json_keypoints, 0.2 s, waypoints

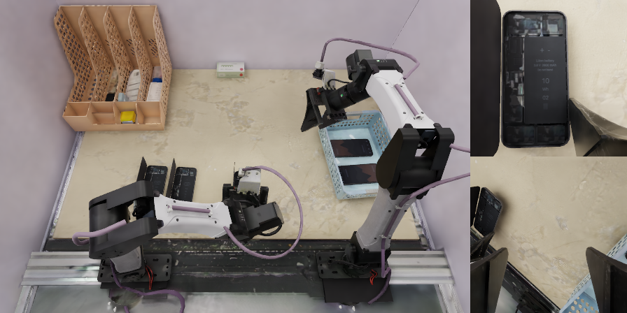R 380 -214 161, 15 58 -80, 42 -77 -48, 86. L 185 -3 46, 79 -6 -61, -8 -100 -1, 72. Camera -111 33 859, 48 -1 -88, -2 -100 1
{"right": {"points": [362.7, -284.3, 257.3, 357.8, -173.7, 187.1, 402.4, -254.7, 135.9]}, "left": {"points": [90.3, 4.2, 118.8, 181.6, -48.7, 45.3, 189.0, 43.2, 46.2]}}

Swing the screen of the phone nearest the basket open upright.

{"right": {"points": [365.0, -383.4, 259.1, 330.4, -292.9, 170.1, 412.2, -356.7, 139.2]}, "left": {"points": [108.2, 63.8, 137.5, 194.6, 14.8, 58.8, 203.2, 95.9, 60.0]}}
